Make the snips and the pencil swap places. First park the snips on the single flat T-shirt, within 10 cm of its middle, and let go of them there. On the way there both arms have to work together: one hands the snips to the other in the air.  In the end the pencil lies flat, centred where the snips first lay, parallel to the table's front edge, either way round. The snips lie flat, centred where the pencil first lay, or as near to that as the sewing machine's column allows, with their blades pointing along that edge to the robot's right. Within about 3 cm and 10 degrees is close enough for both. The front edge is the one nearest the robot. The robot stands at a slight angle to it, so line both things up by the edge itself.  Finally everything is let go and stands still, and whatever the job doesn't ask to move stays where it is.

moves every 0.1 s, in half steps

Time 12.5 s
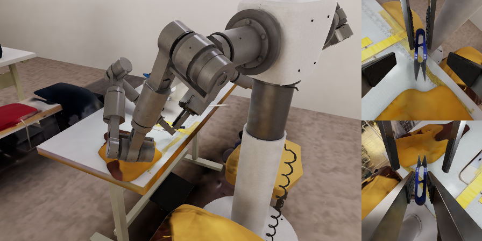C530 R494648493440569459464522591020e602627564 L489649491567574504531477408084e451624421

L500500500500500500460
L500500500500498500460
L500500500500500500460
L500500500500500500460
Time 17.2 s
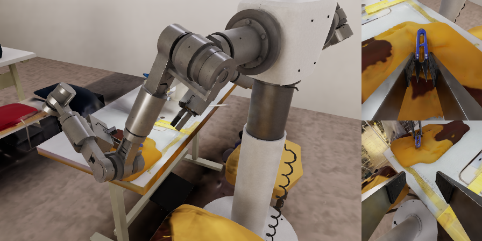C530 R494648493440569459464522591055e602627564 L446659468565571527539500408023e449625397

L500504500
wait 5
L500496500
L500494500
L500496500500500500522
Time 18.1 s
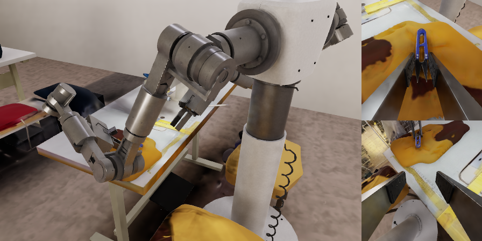C530 R494648493440569459464522591055e602627564 L446659468565571527539500408028e449625397

L500498500500500500522
L500500500500500500512
hold
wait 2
L493488497
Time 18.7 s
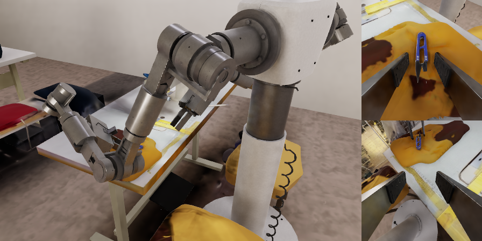C530 R494648493440569459464522591055e602627564 L446659468565571527539500408045e449625397

L487476495
L477462491
L473450488
L482470494
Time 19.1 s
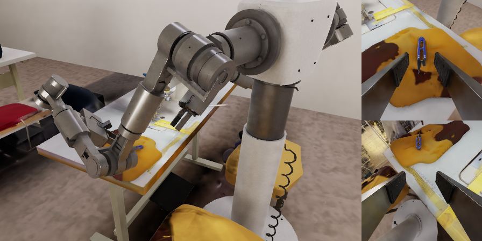C530 R494648493440569459464522591055e602627564 L442651466565571527539500408045e445622398

L496494499
hold
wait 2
R502504508502502500500e502502501
R505512532507502494500e501500506
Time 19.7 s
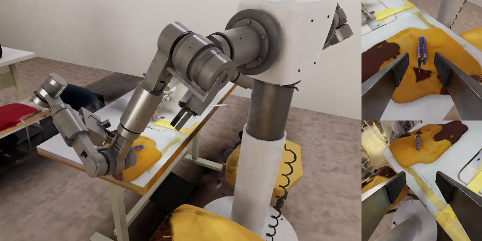C530 R494649495440570460465521591055e602627565 L441651466565571527539500408045e444621398

R514520562512504489500e501496512
R524524593517506484500e503494520
R535530617522506479500e502490526
R549528630523508474500e503488530
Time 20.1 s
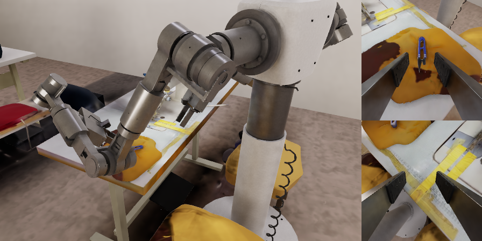C530 R501655516450582473471513595055e602625569 L441651466565571527539500408045e444621398

R562522642524508470500e503486530
R575514645523508466500e501484533
R586504642521510464500e504484536
R594496632517510465500e508484535
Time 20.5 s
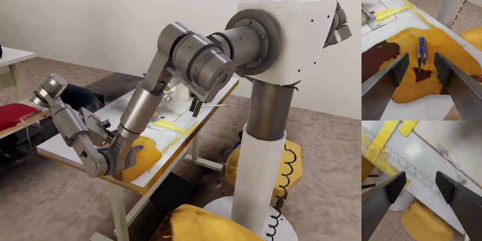C530 R518657547472596491479503598055e603622576 L441651466565571527539500408045e444621398

R597488619513510468500e510486533
R598482603509510469500e509486531
R589478584506508472500e506486527
R574476563505506476500e503488522
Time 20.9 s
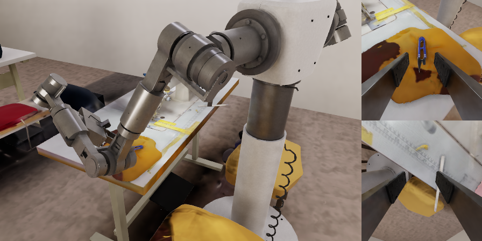C530 R538654567494600498485501599055e604619582 L441651466565571527539500408045e444621398

R557482542502506483500e504492516
R532490523502504491500e504496509
R510496510e501498504
hold
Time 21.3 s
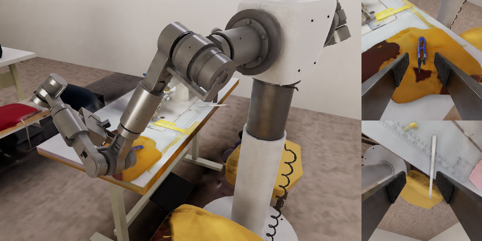C530 R544652572500600500488500599055e605618584 L441651466565571527539500408045e444621398

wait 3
R491520512e507502503
R474560539e518506508
R475568545e520508508
R493534522e511504504
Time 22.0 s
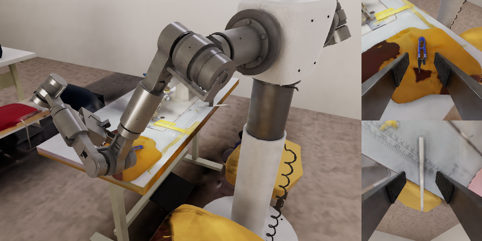C530 R540661579500600500488500599055e607619585 L441651466565571527539500408045e444621398

R499508504
hold
hold
hold
R500500498500498500470
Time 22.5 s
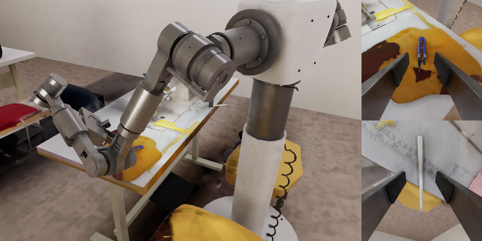C530 R540662579500600500488500599045e608619585 L441651466565571527539500408045e444621398

R501502498498498500470
R501504498498500500489
R500504498
R499504496
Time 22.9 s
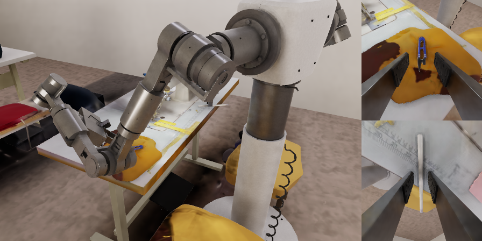C530 R540663579500600500488500599025e608620585 L441651466565571527539500408045e444621398

R501504496
R501504498
R500504500
R500506500
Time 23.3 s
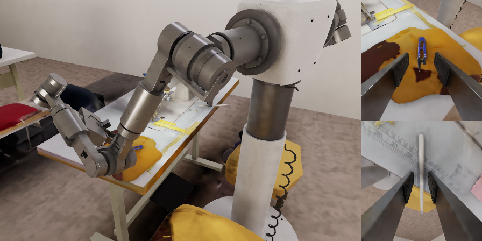C530 R540663579500600499488501599025e608620585 L441651466565571527539500408045e444621398

R500506498
R500504498e497506488
R500504500e497506488
R500506498
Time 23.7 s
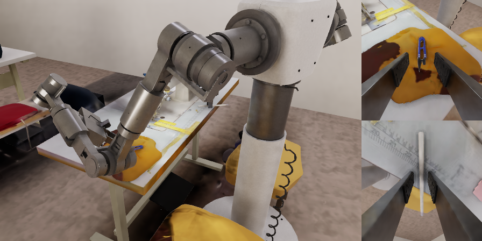C530 R540665579500600500488500599025e609621583 L441651466565571527539500408045e444621398

R500506498
R502504500
R500500500
R500500500
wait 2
R500498500
R500494500
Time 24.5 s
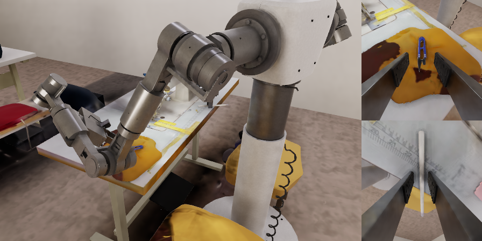C530 R540665579500600499488501599025e609621583 L441651466565571527539500408045e444621398

R500496500500500500475
R500498500500500500475
R500500500500500500493
R500500500500500500493
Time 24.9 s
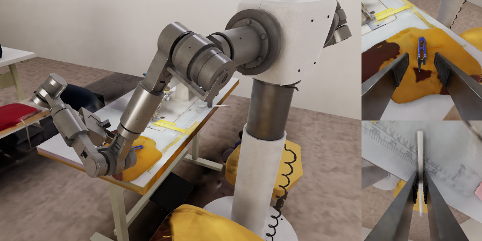C530 R540665578500600499487501599007e609621583 L441651466565571527539500408045e444621398

R502500500500500500493
R502494500
R500488500
R500478500
R500470500
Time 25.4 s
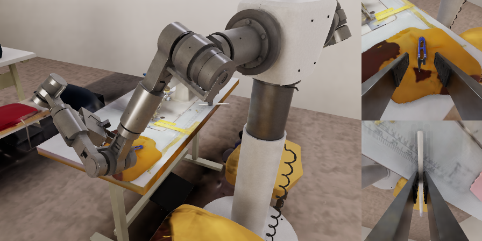C530 R541662579500600500487500599007e608620584 L441651466565571527539500408045e444621398

R498464500
R498460500
R500478500
R500494500
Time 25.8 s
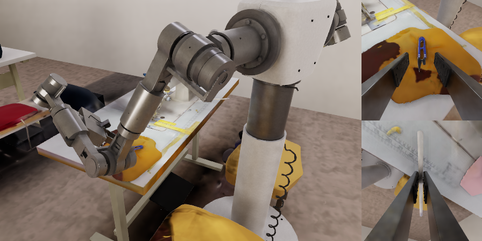C530 R540655579500600500487500599007e605618585 L441651466565571527539500408045e444621398

hold
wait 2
R490502492502494501493e495500495
R463506474508474506493e485500487
R433510450515448513493e472498476
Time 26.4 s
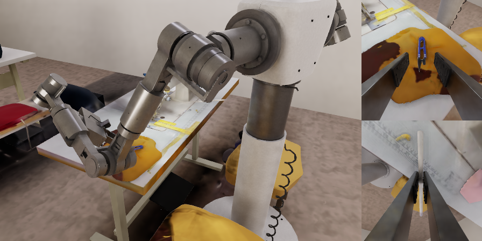C530 R535656575496600503473496596007e603618583 L441651466565571527539500408045e444621398

R412510430520430516493e464498467
R404508411522422517493e458496462
R406504403525420519493e460494462
R418500404524426517493e465494465
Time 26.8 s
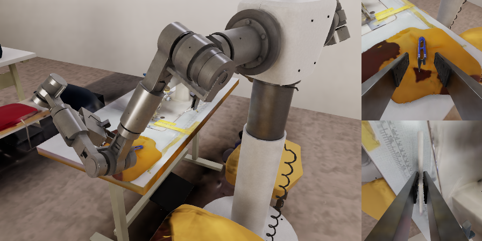C530 R513658553475596514422472556007e595617575 L441651466565571527539500408045e444621398

R436498418521442512493e471494472
R462498449514464507493e481496482
R487498480505486503493e494500493
hold
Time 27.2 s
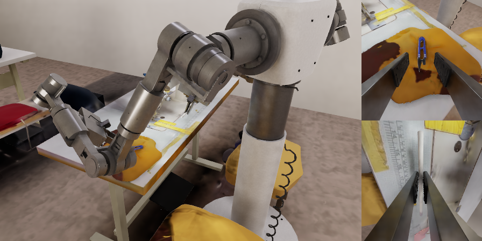C530 R508658546470594515415466541007e591616572 L441651466565571527539500408045e444621398

hold
hold
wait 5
R495510503
R489520507
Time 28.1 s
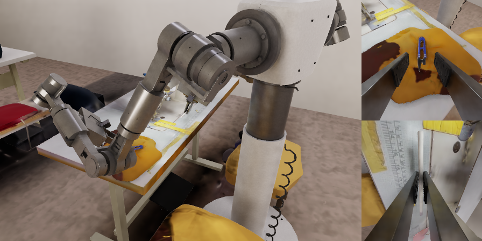C530 R507658547469594515416466541007e592616572 L441651466565571527539500408045e444621398

R487524507
R491518504500502502493e507514486
R493510504e507512484
R494508501
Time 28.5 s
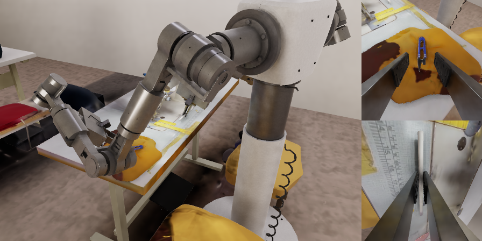C530 R506662548469594516416465542007e593618570 L441651466565571527539500408045e444621398

R494506501
R496504501
hold
hold
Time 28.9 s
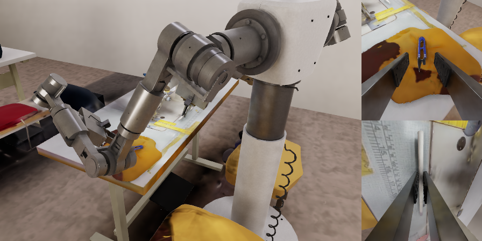C530 R505663548469594516416465542007e593618570 L441651466565571527539500408045e444621398

R498500500500500500514
R495498503500500500512
R497498503
Re502504491
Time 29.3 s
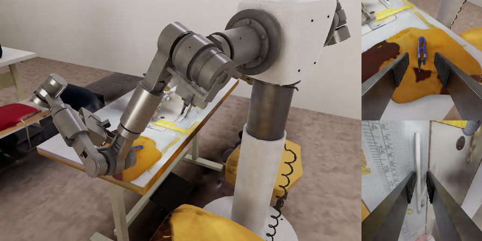C530 R504662549469594516416465542019e592618570 L441651466565571527539500408045e444621398

R501492498e500504492
R505486495
R509476496
R511466495
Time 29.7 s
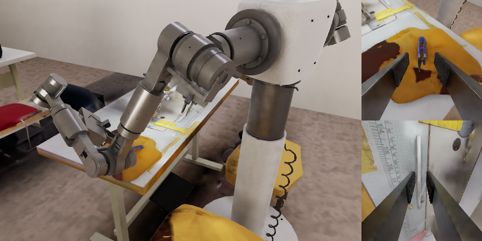C530 R506659548469594516416465542019e592618569 L441651466565571527539500408045e444621398

R526462488500500500513
R540460478500500500513
R544460477500500500517
R544460477500500500514e501508485
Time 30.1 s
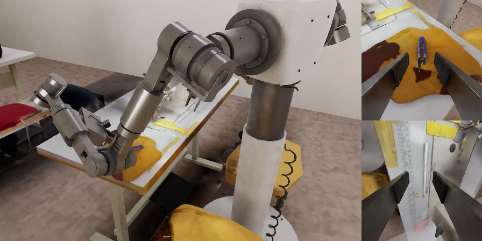C530 R514649544469594516416465541044e591617569 L441651466565571527539500408045e444621398

R526480488e501508487
R505496497
hold
hold
L516516507e514512499
